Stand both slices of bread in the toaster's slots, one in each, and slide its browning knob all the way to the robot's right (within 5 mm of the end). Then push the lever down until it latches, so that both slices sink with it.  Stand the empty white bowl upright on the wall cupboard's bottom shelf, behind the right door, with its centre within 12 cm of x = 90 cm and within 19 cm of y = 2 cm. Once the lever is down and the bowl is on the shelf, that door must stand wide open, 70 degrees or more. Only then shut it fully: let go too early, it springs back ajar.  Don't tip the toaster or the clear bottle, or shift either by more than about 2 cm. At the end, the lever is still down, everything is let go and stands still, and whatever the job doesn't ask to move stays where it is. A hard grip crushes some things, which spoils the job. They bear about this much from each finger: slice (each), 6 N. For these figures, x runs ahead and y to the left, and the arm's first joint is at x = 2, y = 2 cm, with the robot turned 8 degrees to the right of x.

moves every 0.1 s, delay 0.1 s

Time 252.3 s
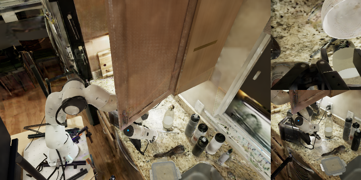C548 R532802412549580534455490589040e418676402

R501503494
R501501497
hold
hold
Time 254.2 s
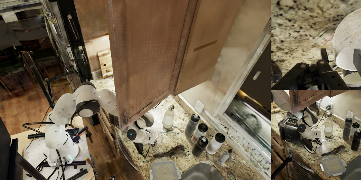C548 R537822413550581531457491590040e432687405

R505509502
R505510502
R504507502
R504504502
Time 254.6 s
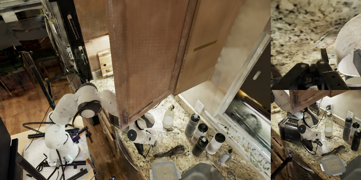C548 R537824413550581531458492590040e433689405

R503502501
R503500501
R502499501
R502499501
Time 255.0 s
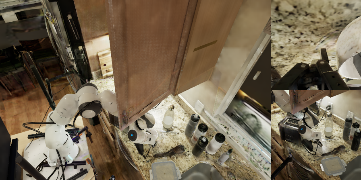C548 R538825413550581531458492590040e434690406

hold
R501500501501499500460
R500500501501499500460
R500501500501499500462
R500501500500499500472
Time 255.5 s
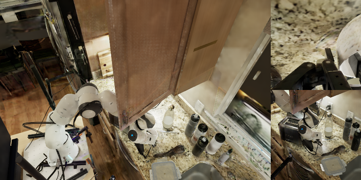C548 R538825414550581531457491590023e434690405

R500500500500500500481
R500500500500500500490
R500500501500500500492
R500500501500500500492
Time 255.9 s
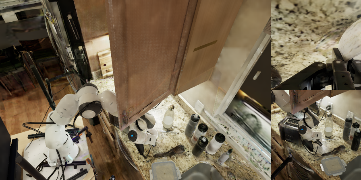C548 R538825414550581532457491590007e434690405

R500500501500500500492
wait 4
R497485499
R495469497
R497453500499500499492
R498438501498501498492
R503428508496501495492
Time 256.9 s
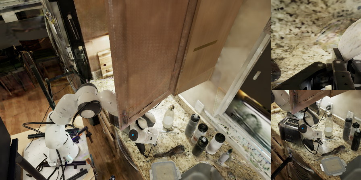C548 R540820414550580532455492589007e432688405

R508423515494502492492
R508424522493502491492
R508426526493502491492
R501430528495502493492
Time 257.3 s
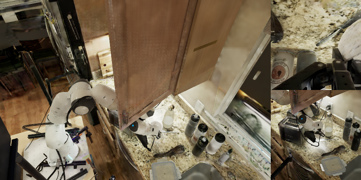C548 R546801418557577528455502589007e425681406

R495432529498502494492
R484434530501502495492
R473436530503502496492
R461438531506501497492
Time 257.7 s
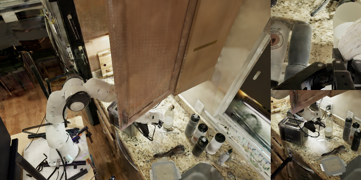C548 R548783429562574526455507589008e417676408

R453438532507501498492
R447438533509501499492
R444438533509501500492
R441439533510501500492
